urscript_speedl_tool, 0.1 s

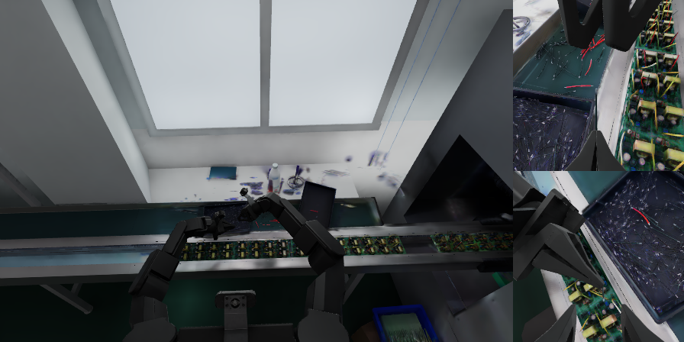R -81 984 665, -72 70 0, 42 43 80, 33. L -129 1045 652, 86 44 27, 29 1 -96, 0. Camera 1141, -1 72 70, 100 2 0

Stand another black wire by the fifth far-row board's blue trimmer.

speedl(in_tool([-0.015, 0.006, 0.022, 0.01, -0.02, 0.03]), a=5) # right
rq_move(168) # right
speedl(in_tool([0.000, 0.006, 0.000, -0.02, 0.03, 0.00]), a=5) # left
rq_move(255) # left
